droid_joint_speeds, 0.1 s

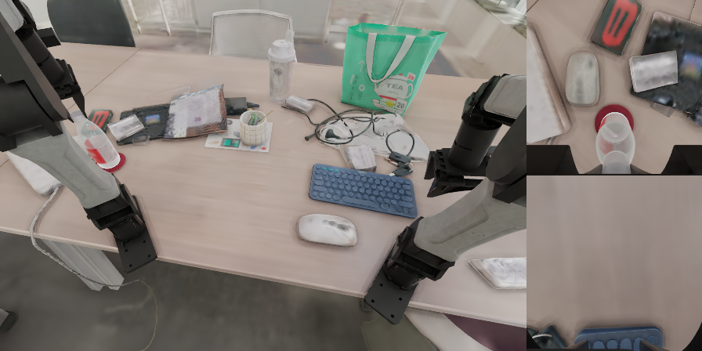R joints -80 80 52 -58 14 74, 211 -394 64, -1 -25 -97, -99 11 -2, 54. L joints 90 79 76 -68 0 0, 192 480 175, 25 22 -94, 67 -74 0, 25. Camera -218 -49 542, 63 10 -77, 16 -99 0

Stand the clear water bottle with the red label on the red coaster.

[0.00, 0.00, 0.00, 0.00, 0.00, 0.00, 0.27, 0.00, -0.01, -0.01, 0.01, 0.00, 0.00, 0.75]
